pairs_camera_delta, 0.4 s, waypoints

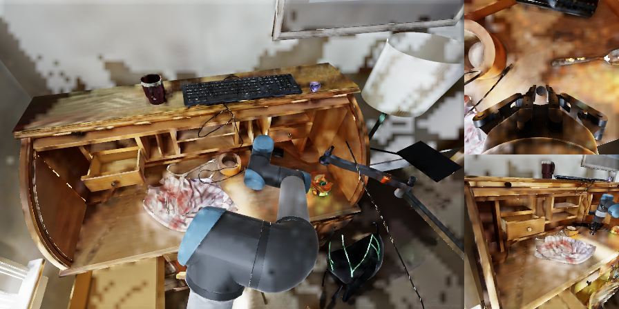R 123 114 1030, 3 54 84, 99 9 -9, 22. Camera 1054, -1 -67 -74

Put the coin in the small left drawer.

position x=+1 y=-4 z=-17 rotation rx=+0.2 ry=+0.1 rz=+0.0 grip=-22
